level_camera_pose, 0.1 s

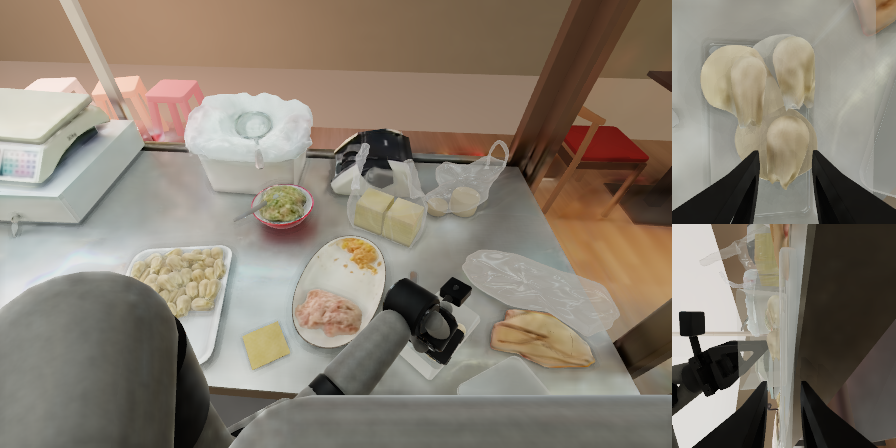R 346 675 160, -41 0 91, 0 100 -1, 21. L 201 634 298, 41 89 19, 68 -16 -71, 33. Base. Camera 681, 0 71 71, 100 0 0
R586669290459500591500600499021 L550659325541589519568484429033 B500500500

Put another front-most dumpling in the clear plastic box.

R586669290459500591500600500022 L550653324541589518568483429034
